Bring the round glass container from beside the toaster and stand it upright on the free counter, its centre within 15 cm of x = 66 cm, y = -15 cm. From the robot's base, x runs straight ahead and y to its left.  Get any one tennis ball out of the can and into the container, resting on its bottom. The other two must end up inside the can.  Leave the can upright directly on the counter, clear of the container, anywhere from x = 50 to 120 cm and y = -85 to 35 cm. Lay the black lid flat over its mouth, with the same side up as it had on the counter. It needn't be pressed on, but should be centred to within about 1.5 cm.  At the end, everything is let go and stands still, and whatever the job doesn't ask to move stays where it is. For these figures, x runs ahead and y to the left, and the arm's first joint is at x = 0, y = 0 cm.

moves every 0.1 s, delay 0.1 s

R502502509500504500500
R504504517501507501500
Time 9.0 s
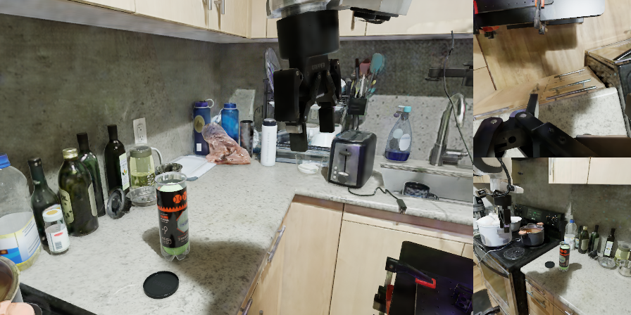C518 R529529349516599500438510422088e636448329

R509510541501517502500
R513516563502525503500
R517520582504532504500
R521522591505536504500
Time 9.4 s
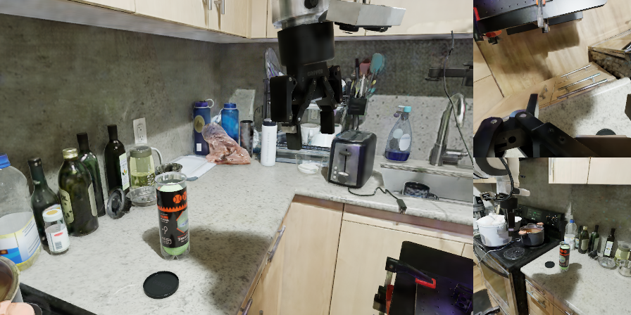C518 R531533363515599497424509436088e635448329

R522523593505538504500
R522523593505539504500
R520524593505539504489
R519525593505539504489
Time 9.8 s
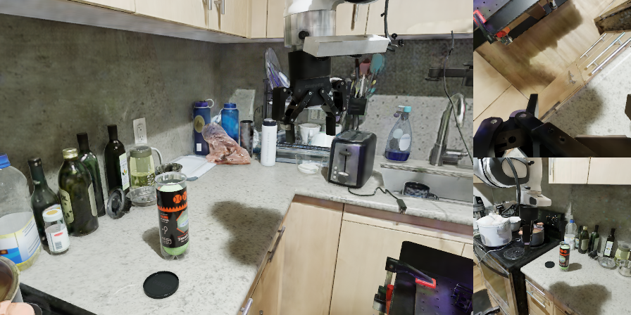C518 R538539392509599496405507471085e631447331

R517525593505539503489
R517526594505540503500
R515524595506541503495
R512522598506541503500
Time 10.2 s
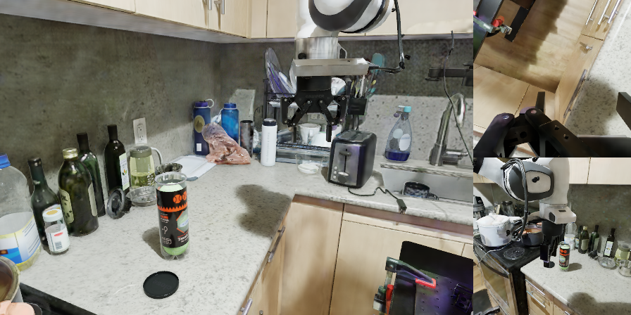C518 R546547419503600498401503512074e624446338

R509520600507542504494
R508519602508543504500
R506519603510545504493
R505518604511546504500
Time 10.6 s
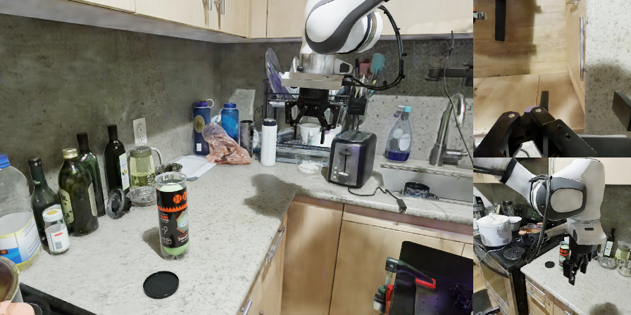C518 R550553447499600505415496553067e616447351

R503517603512547504493
R502516603514547504500
R501515602515547504493
R500514602515547504500
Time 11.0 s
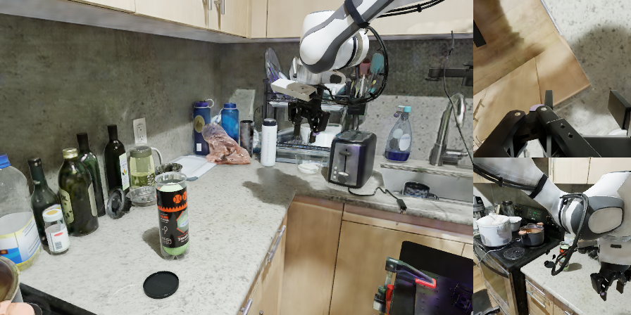C518 R553558475500598519450484585059e609451367

R501516602516547505493
R502517603516547505500
R507524602516544504493
R511530600515541503500
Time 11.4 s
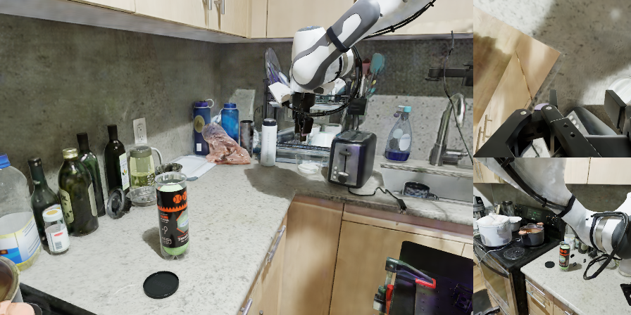C518 R557564502508595531496469595052e601460383

R517538596514535502495
R522544592513531502500
R526548587512526501500
R528549583511523501500
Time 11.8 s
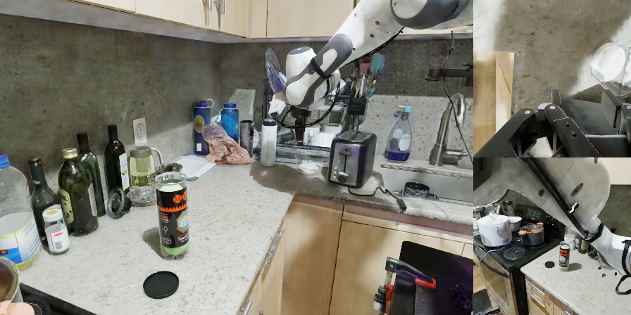C518 R565577525518591536529460587047e594475398

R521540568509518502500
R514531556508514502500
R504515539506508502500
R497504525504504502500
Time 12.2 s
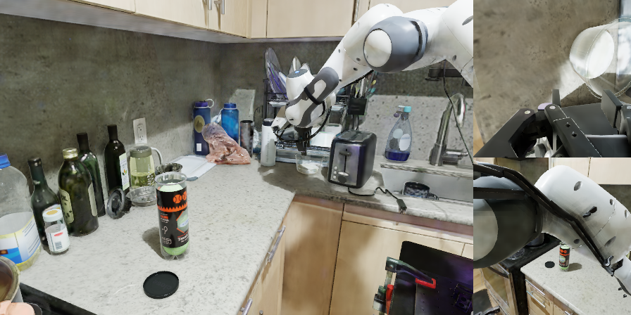C518 R573589540524589539541454579047e591489408

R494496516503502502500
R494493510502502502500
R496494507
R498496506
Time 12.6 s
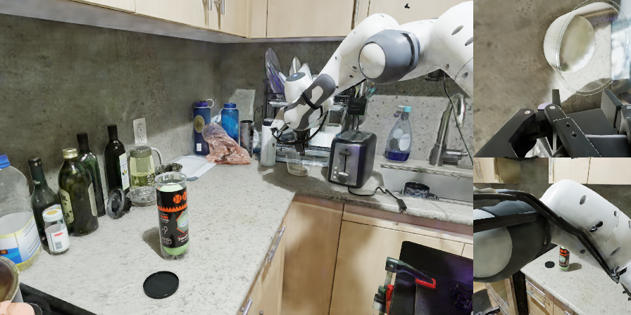C518 R572589543524588541542453577047e590493410

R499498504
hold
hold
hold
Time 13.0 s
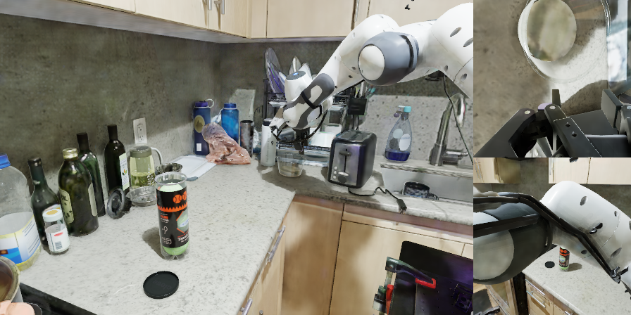C518 R572588544523588541544453577047e590494410

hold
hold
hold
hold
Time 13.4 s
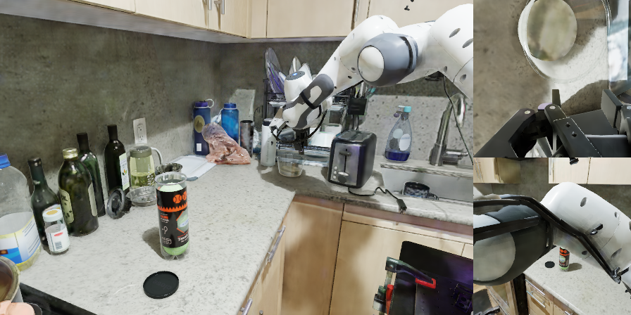C518 R572588544524588541544453577047e590495410

R493504498
R485508498501499500500
R475515497
R467520497502499501500
R463523498503499501500
R462524500504499501500e475526497
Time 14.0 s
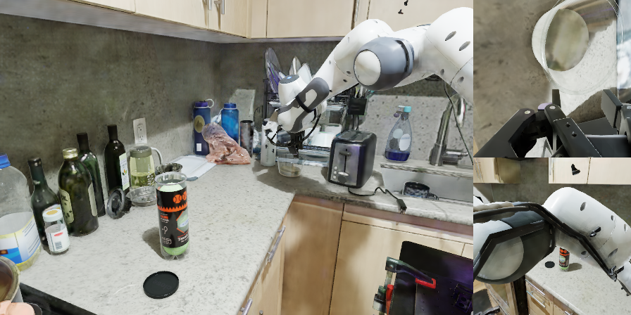C518 R562594542523588541544453577047e585499409

R466521502504499500495e475527496
R470517505505498500495
R479511507504498500500
R490505508504498501500
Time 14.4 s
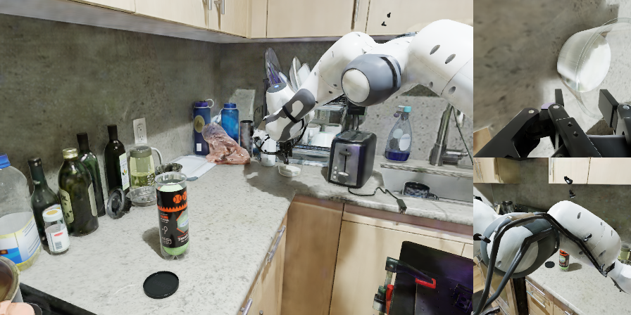C518 R553599540523588542543452576041e581503409

R499501509503499501500
R502499509503499501500
R503504510502499502500
R503510512
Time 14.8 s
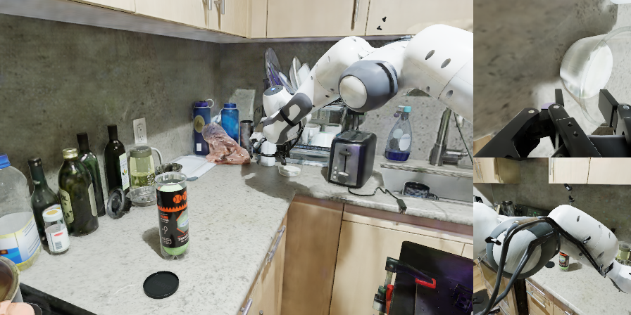C518 R553599541524587543543451576041e580506409

R504520515e499525507
R505527518e500534509
R504527519502497500500
R503525518502497499500
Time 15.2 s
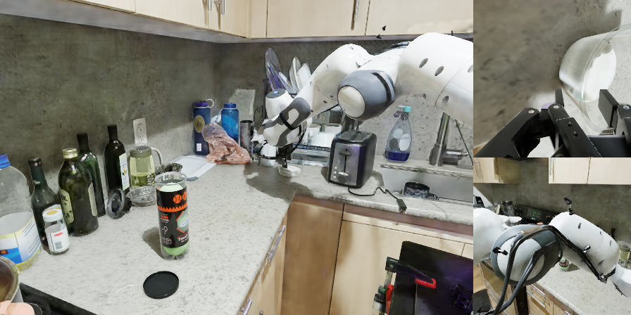C518 R555605544523588542545452575041e580511410

R500516515502497500500
R500508512502497500500
R500501509502497500500
R501498507
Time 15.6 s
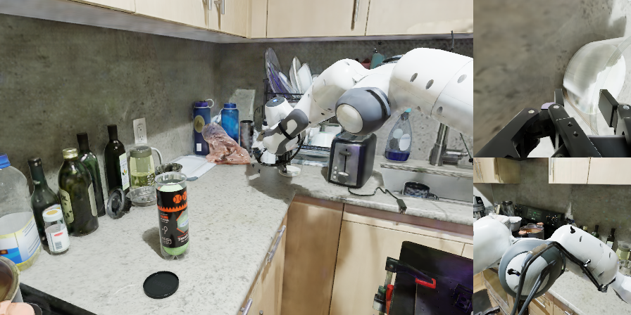C518 R555610546523587544544451575041e580517412

R501498506
R501498505
R501500504
R501501503
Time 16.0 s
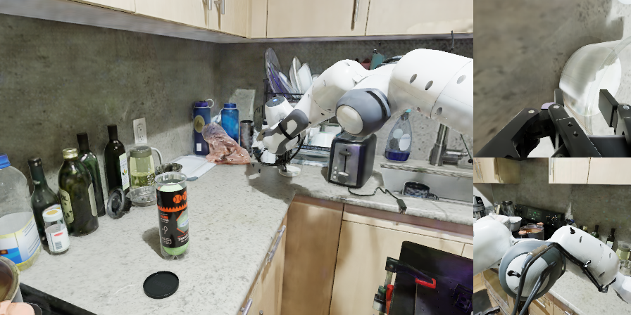C518 R555609547523587545543450575041e580518412

R501501501
hold
hold
hold
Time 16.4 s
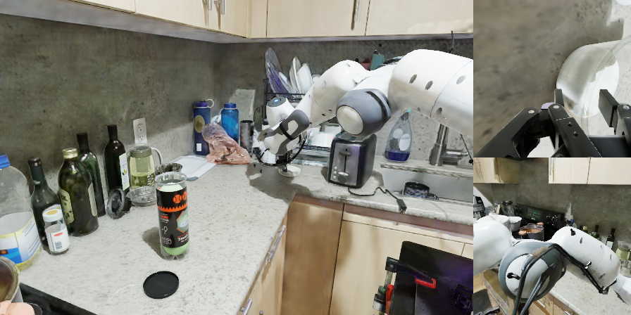C518 R556609548522586545542450575041e581518412

hold
R499500499499500501460
R499500499499500501460
R499499499499500501461
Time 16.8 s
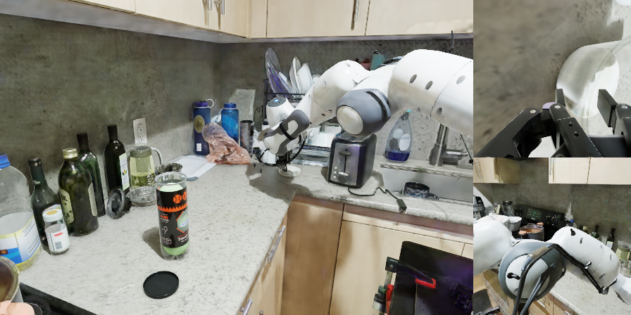C518 R556609548522586545542450575028e581518412

R499499499500501500471
R500499499500501500481
R500499499500501500492
R499488496499500500495
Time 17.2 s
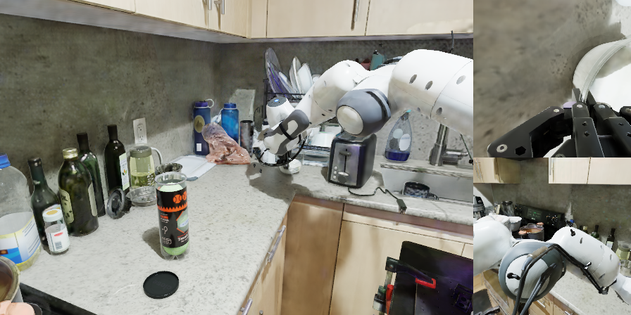C518 R555609548522587545543450575005e580517412

R497478493499500500495
R487467471498493500495
R477459448496486499495e479423462
R469462423493476498495e481405451
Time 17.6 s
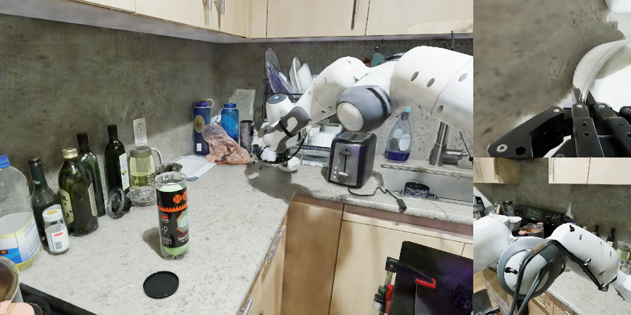C518 R550602545517586547536450579005e578508408

R466467404490470497495
R473479398488466496495
R481491397486464496495
R485497403487461496495
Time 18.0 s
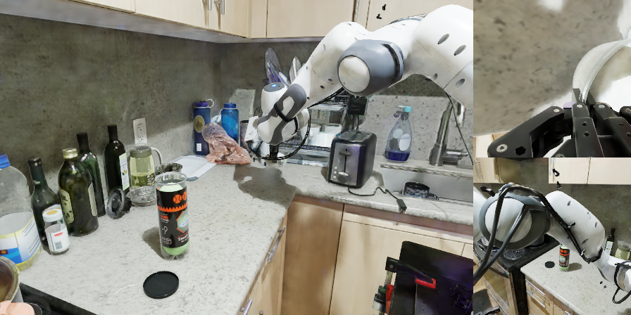C518 R537597525506590543510456589005e576492400

R486497410488460496495
R485496414490459496495
R484494417490459496495
R483493419491459496495
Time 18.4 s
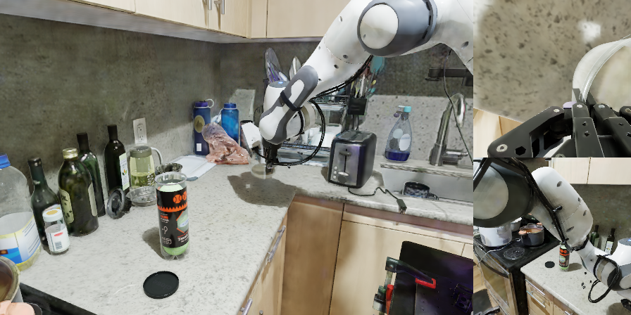C518 R528598502493594532471467590005e582479394

R483494421491459497495
R484495423491459496495
R485496424491459496495
R488506429492466496495
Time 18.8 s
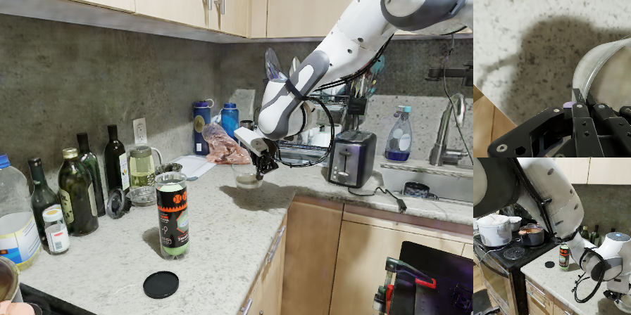C518 R518598482484597519436475572005e587472392

R491514434493473496495
R496524446495484496495
R500531455497492497495
R504529471498497498495
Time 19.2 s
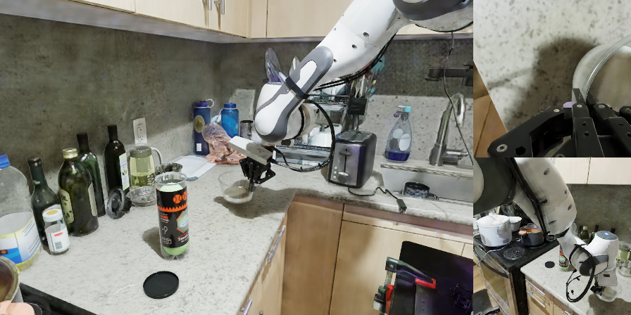C518 R513603466483598510421480558005e589471391

R505527483
R506519492
R505512496
R505506497
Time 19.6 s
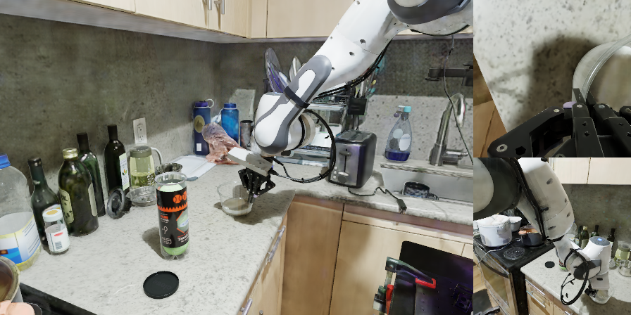C518 R513609462483598508420481557005e587472392

R505503498
R505503498
R505503498
R505503498
R505503498
R504502498
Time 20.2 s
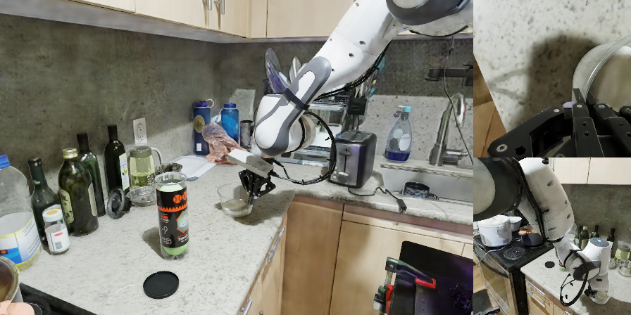C518 R513609462482598509420481557005e587473392

R504502498
R505501498
R505501498
R505501498
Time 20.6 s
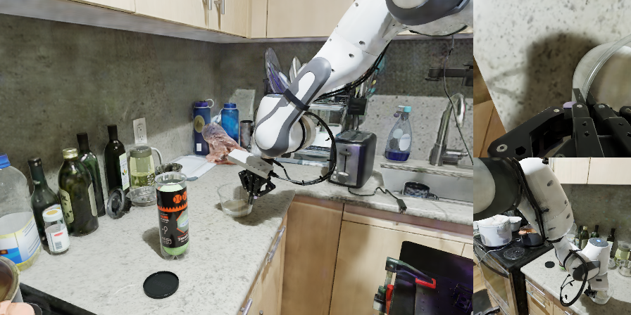C518 R513609462483598509420480557005e587473392

R504501498
R503501498
R502501498
R501501498
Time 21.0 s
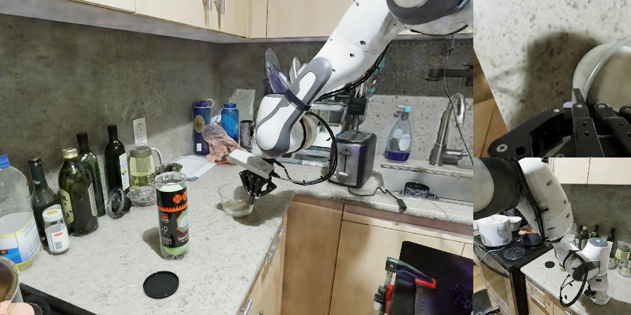C518 R514609462483598510420481557005e587472392

R501501498
R501501498
R501501499
R500501499
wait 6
R500501499500499499540
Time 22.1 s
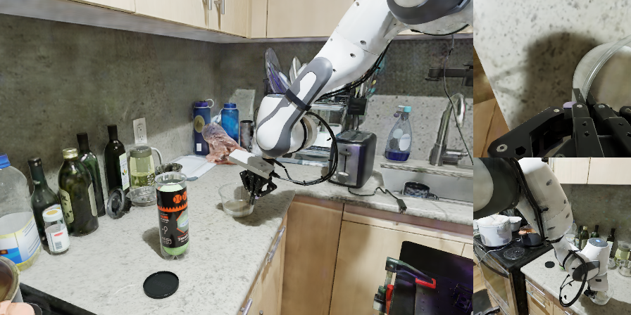C518 R514609462483598510420481557005e587472392

R500501499500499499540
R500500499500500499540
R497497503501500501530
R497483505501500501521
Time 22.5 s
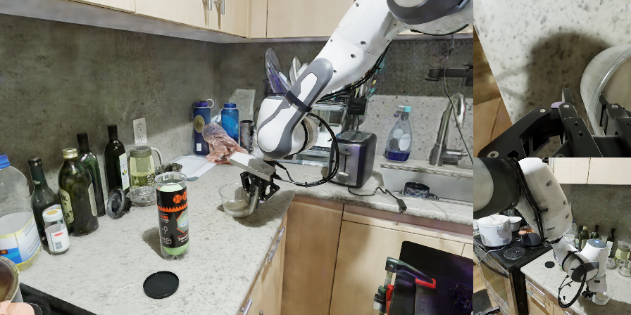C518 R515611460485599508420483557034e587472391

R499472504501500501512
R501451500500501502505
R504435494498501503500
R495439478486504509513
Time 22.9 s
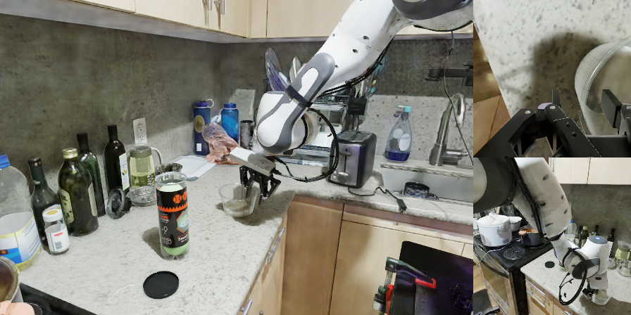C518 R515603461485598509420482557049e590469389

R486449461474506516510
R477464451466507521519
R471475451464507524511
R464483454464509527527
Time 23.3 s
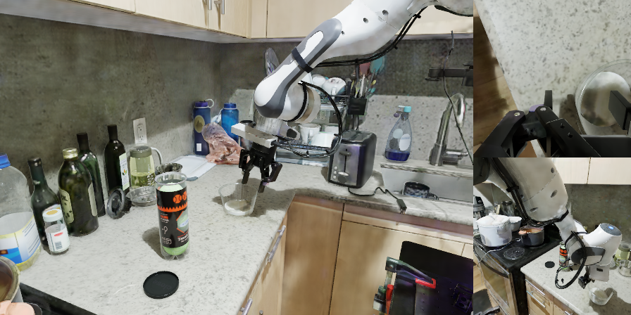C518 R510590445467592478429491570070e598464388

R457487456466511530517
R451495459469515534516
R449501461473518536506
R451508462476521537500
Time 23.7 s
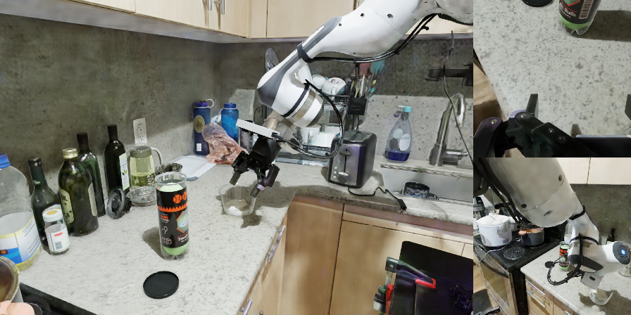C518 R499589432441570459440496580087e603468395

R453512464480524537500
R456514469482526535500e521550549
R458515472483526533500e520561551
R466512483488521526500
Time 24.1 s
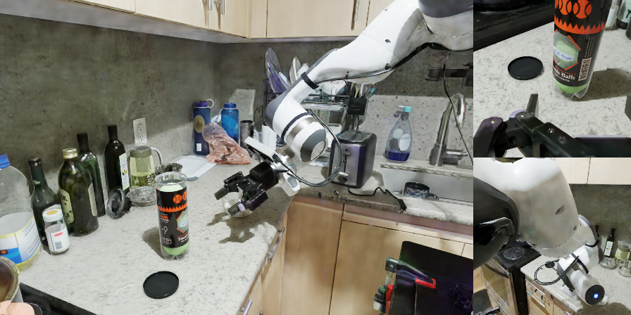C518 R486593417413534464461499592087e607478406

R473507491491517520500
R482499503495512514500
R488493512498509509500
R491490516500507505500
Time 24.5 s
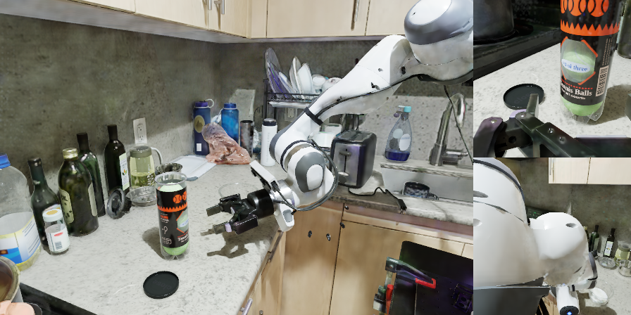C518 R481597411406518471470502596087e609489414

R493490517501505503500
R494490515501505503500
R495492513501504502500
R497495510501504502500
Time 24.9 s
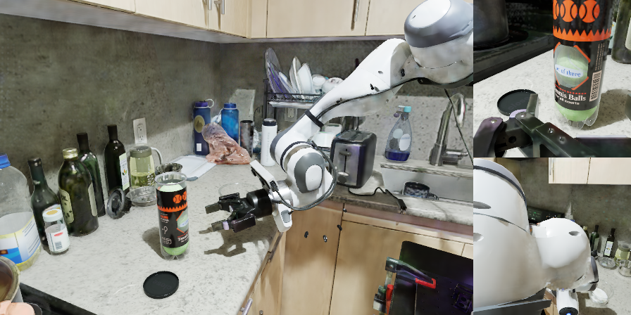C518 R480595413405516473473501596087e610490415

R499498507
R499501503
R500502500
R499502499
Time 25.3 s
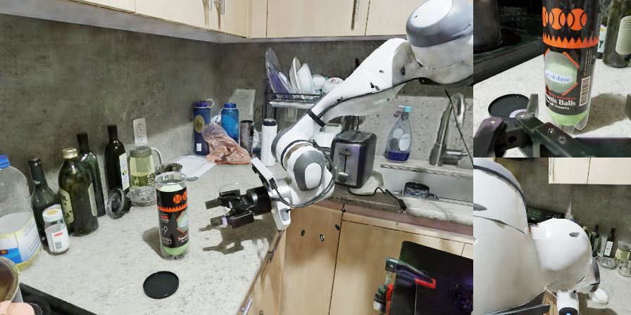C518 R480594415404515476475500597087e611491415

R499502499
hold
hold
hold
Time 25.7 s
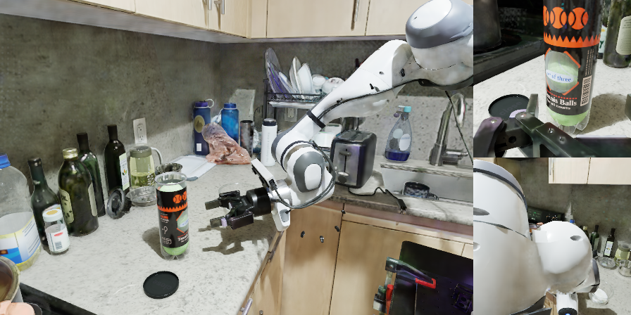C518 R479594415404515476476500597087e610492415

hold
R490504497
R480508494
R468511490
R459514487
R455514487
